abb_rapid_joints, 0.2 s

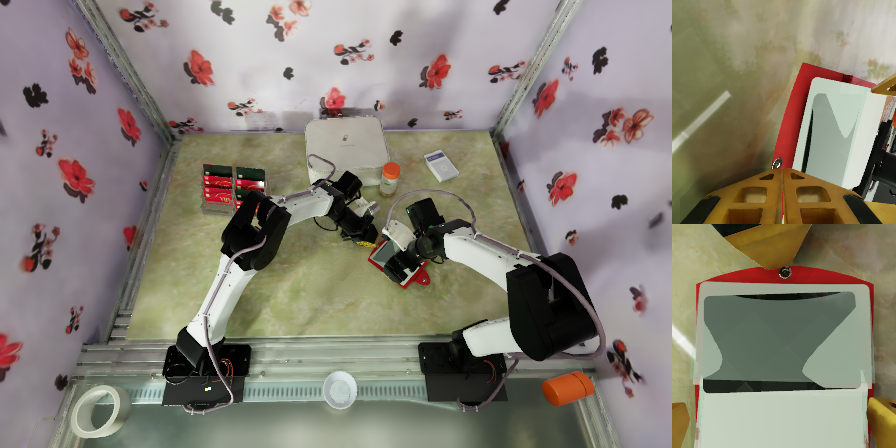R joints 20 83 41 -31 -10 -27, 250 -183 34, 20 26 -94, 75 -66 -2, 92. L joints -41 140 103 -36 50 -21, 308 -116 14, -34 -71 -62, -28 -55 79, 0. Camera -113 -2 851, 50 -1 -86, -1 -100 0
T_ROB_R: MoveAbsJ [20.2,82.5,40.6,-31.1,-10.1,-26.9], vmax, fine, tool0;
T_ROB_R: g_MoveTo 92.0;
T_ROB_L: MoveAbsJ [-40.7,140.1,102.8,-36.0,50.0,-20.8], vmax, fine, tool0;
T_ROB_L: g_MoveTo 0.0;

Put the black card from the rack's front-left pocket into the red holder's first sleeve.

T_ROB_R: MoveAbsJ [20.0,83.0,40.7,-31.4,-9.3,-26.6], vmax, fine, tool0;
T_ROB_R: g_MoveTo 93.0;
T_ROB_L: MoveAbsJ [-40.9,140.6,103.3,-38.1,49.4,-20.2], vmax, fine, tool0;
